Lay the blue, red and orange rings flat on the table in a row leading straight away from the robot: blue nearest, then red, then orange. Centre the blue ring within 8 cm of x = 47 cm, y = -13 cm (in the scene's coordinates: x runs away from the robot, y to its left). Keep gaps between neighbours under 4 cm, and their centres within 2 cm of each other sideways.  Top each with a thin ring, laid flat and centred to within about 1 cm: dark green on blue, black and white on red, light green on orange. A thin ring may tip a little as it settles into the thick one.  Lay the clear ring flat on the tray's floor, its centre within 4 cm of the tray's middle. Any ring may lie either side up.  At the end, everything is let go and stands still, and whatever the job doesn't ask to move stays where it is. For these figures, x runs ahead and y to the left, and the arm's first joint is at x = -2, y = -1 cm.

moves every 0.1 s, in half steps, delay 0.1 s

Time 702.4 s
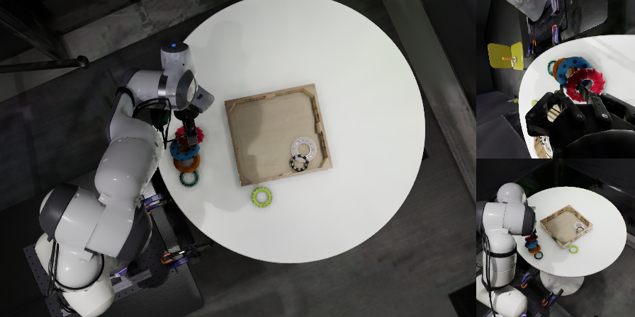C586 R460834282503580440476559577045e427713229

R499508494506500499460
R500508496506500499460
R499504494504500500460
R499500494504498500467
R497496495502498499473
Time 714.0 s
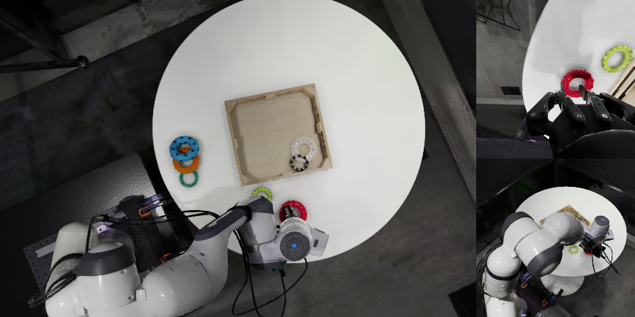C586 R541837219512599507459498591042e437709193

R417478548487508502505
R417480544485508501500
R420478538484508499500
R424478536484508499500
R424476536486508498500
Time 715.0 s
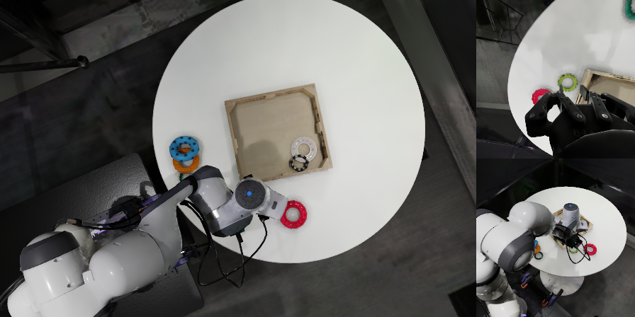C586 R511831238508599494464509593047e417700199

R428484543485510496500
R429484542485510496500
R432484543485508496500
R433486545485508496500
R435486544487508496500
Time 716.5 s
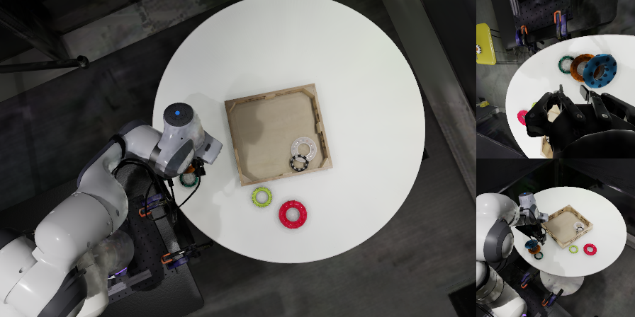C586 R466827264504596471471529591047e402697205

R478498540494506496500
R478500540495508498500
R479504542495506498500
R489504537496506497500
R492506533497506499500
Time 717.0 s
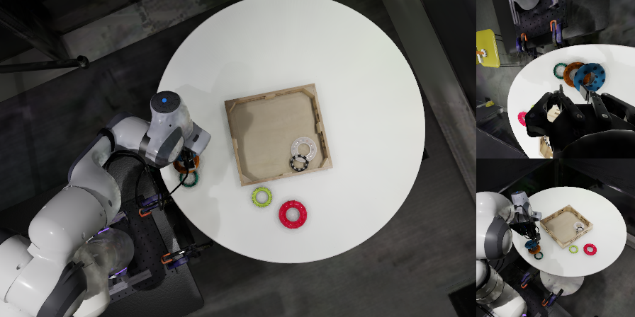C586 R459827268504595468472532591047e402697206

R496506531497506499500
R496506531497506499500
R495506534497506499500
R493506535496506497500
R493506535496506497500
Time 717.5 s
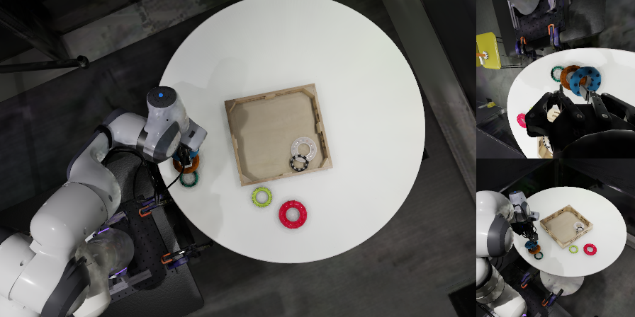C586 R456828270503594466473533590047e403698207

R497506530
R504504527
R509502522
R511502521
R513502521
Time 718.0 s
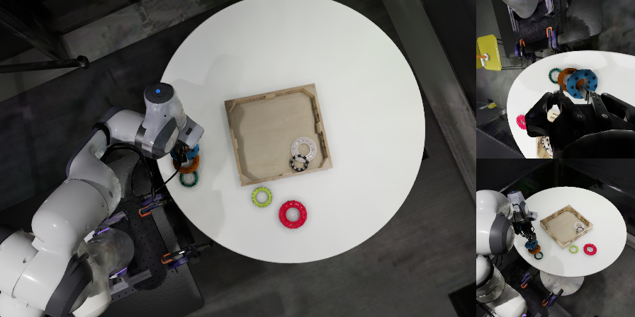C586 R454828271502594465474534590047e404698208

R513502521
R512502519
R509502513
R505502506
hold
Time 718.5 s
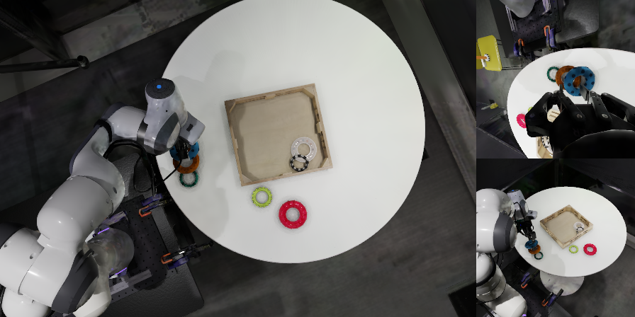C586 R455828274503594465476535591047e406699210

hold
R501498497
R501498497
R501498497
R501498497
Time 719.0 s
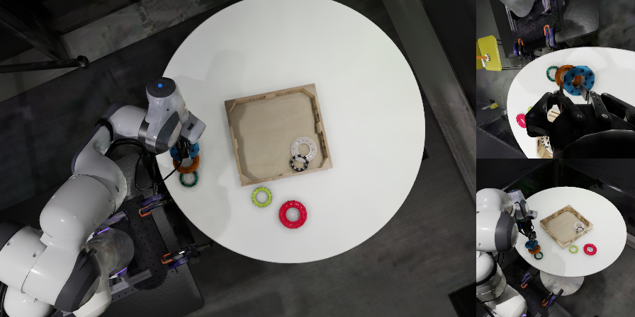C586 R455829274503594465476535591047e407699210

R501498497
R499498498
hold
hold
hold
R501498497
R501498497
R501498497
R498498496
hold
hold
R498500496
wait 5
R500514496
R500528491
R500542487
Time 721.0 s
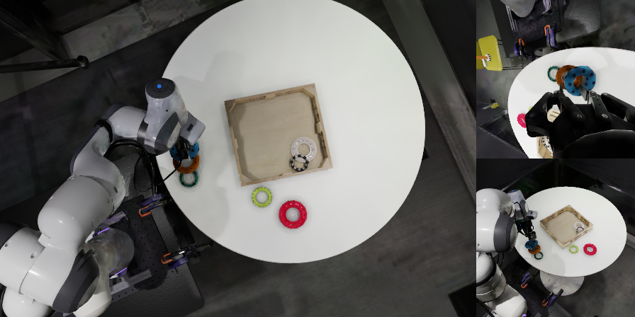C586 R455829273503593464476535590047e406699210

R505552488
R505552493
R506548499
R504538504
R506532508
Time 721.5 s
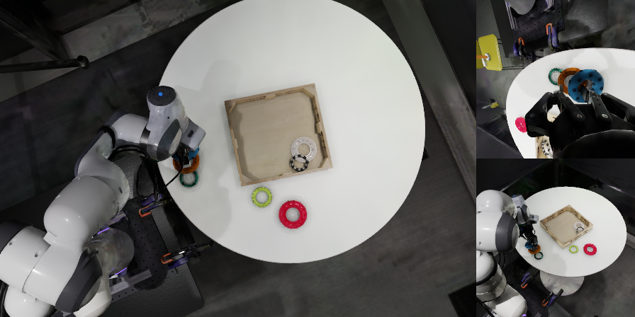C586 R455834269503593464475536590047e407699210

R505524511
R505520511
R505518511504502498460
R505516511504502498460
R505516511504502498460
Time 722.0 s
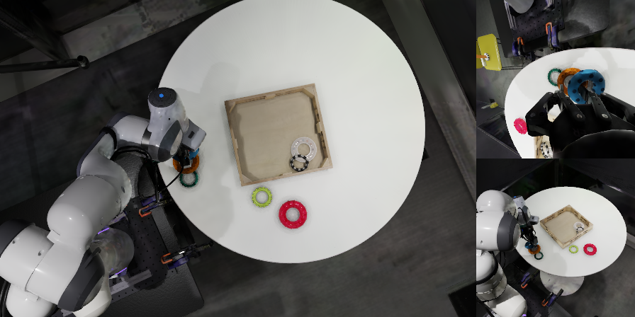C586 R455836269503593464474536590039e408699211

R505516511504502498465
R503516510503502501471
R502516508503502501472
R502514508503502501472
R502514508
R502514508
R502514508
R502514508
R502504508
R502492508
R502474508
R502454508
R502456508
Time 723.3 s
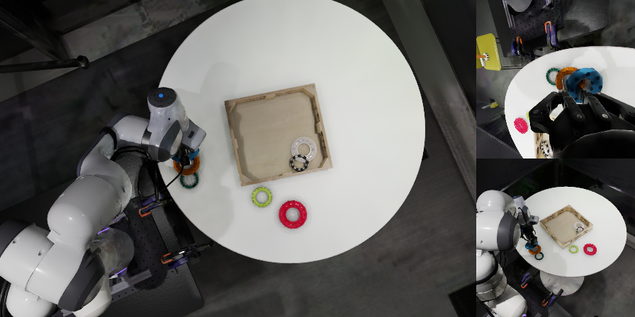C586 R456836270504593464475535590028e408699211

R499460503
R495468498
R491474496
R491478496498500505490
R491478496498500505490
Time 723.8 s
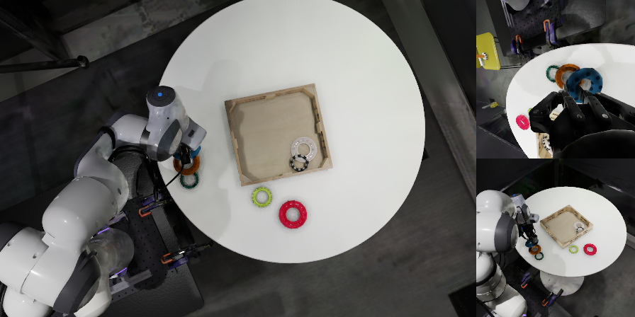C586 R457833271505594466476534591028e407699210

R494480496
R495484498
R497492499
hold
hold
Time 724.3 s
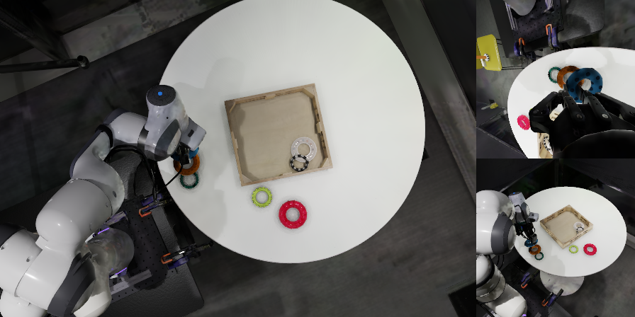C586 R456830270504594465476534591028e405698209

R500504500
R500504500
R500504500
R500504500
R498504501
R498504501
R498504501
R500504500
R500504500
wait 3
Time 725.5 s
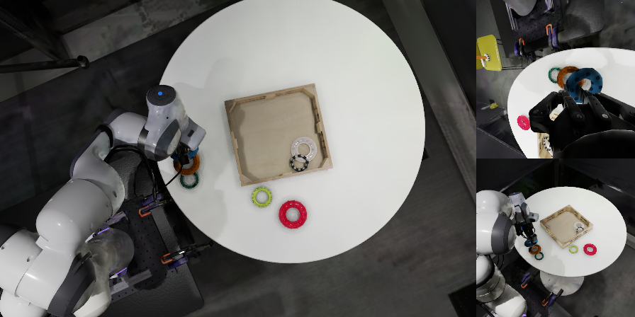C586 R455830270503594465475535591028e405698209

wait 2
R512492492503498501490
R521486483
R538478465510496502490
R551470450514496502490
R560472437519494502490
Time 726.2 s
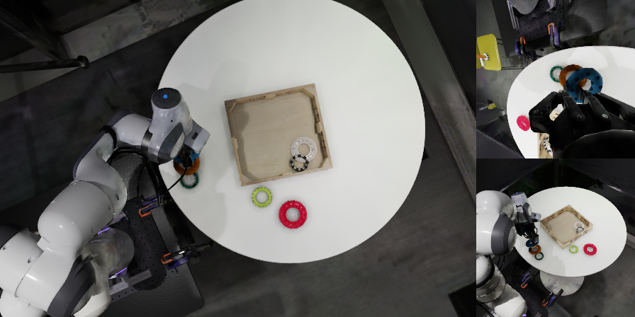C586 R459830268501594466474533591028e405698208

R563476428521492501490
R560484428520492499490
R558488428518492500490
R556492429517492498490
R557492431518492500490
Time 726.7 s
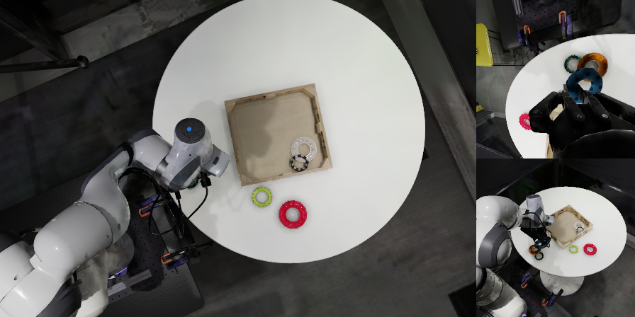C586 R471827255499597476470523593028e401696202

R558494433518492500490
R559494435518494500490
R559494435518494500490
R559496435518492500490
R560496437518492500490
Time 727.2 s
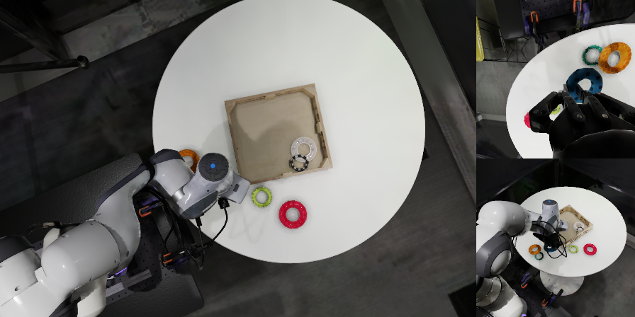C586 R483827242497599485467513593028e401696198

R560498437518492500490
R561502438516492501490
R564504441516492501490
R568510444516492501490
R572516446516494501490
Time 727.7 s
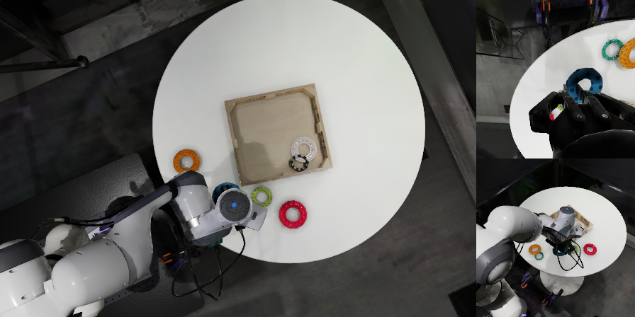C586 R493827229495600495463503593028e403696195

R574524447516494501490
R576528446517492503490
R576534446517492503490
R576538446516492501490
R578542445514494502490
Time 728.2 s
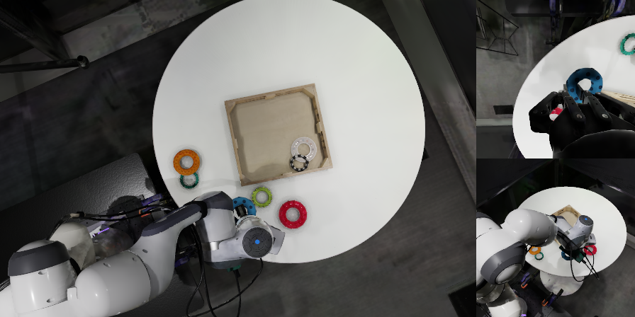C586 R504831217493600505459492591028e412698194

R575542449514494502490
R561532465510494502490
R555530471509494500490
R548528476507494501490
R544524476507496501490
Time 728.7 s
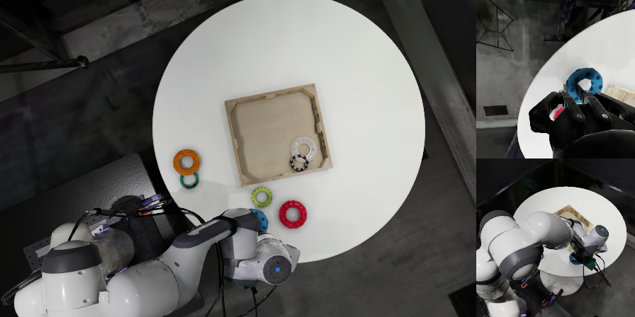C586 R514837208491599513457484589028e423702193

R535518480505496502490
R528520484
R520520490
R515520495
R513518496
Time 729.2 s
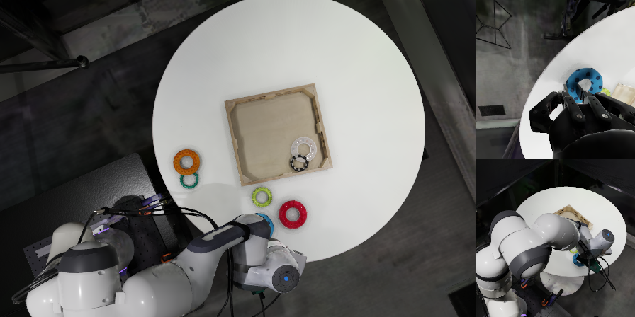C586 R518841205490598515456482588028e429704193

R513516496
R513518496
R513514496
R514514497
R514512497
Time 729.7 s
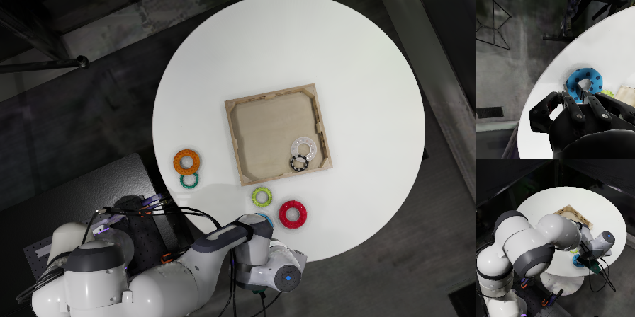C586 R518844205488598516456481588028e431706193

R514510497
R514506497
R514506497
R514506497
R514506497
R513506498
R510506497
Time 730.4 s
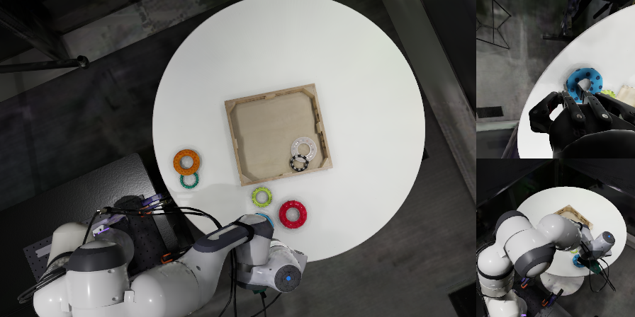C586 R519845205489598516455481587028e432706193

R508506498
R504506500502500499515
R504506498502500499515
R502506499500500500515
R500504500500500500509
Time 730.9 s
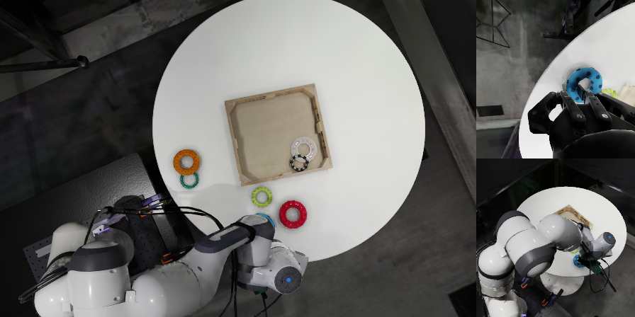C586 R520846204490598516455481587038e433706193

R497496504
R497490504
R497488504
R495490503
R494490501
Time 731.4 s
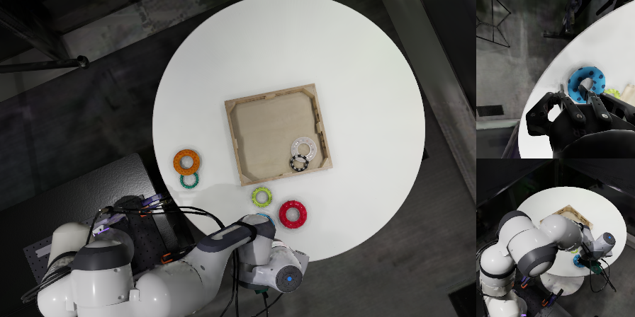C586 R521847205490598516455481587043e434707193

R493492499
R493492499
R491494500
R489496501
R489498501
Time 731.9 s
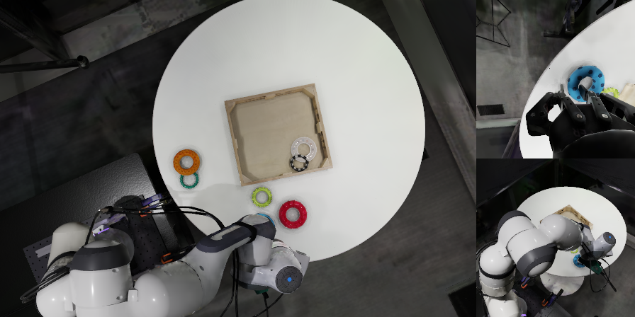C586 R521846205491598516455481587043e433707193

R491500500
R494500501
hold
hold
hold
